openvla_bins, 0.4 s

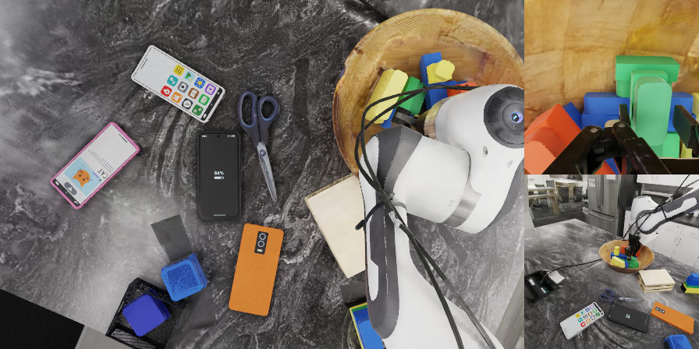R 274 -70 902, -1 -2 100, -91 -42 -1, 46. Camera 972, 0 1 -100

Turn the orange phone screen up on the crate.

103 148 109 111 121 123 255
